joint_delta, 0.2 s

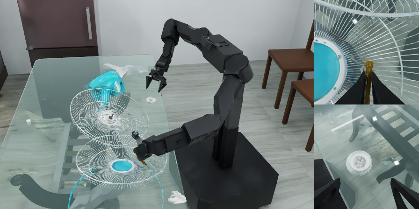R joints -47 79 88 -128 -62 -15 19, 313 -246 69, 55 46 -70, 66 -75 2, 85. L joints 62 -34 -49 36 38 -73 -39, 570 292 37, 18 -48 -86, -94 -35 0, 11. Camera 907 1487 1201, -28 -78 -56, -94 34 0

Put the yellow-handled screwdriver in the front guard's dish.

R505484506494501491511499 L500508502494476502533489
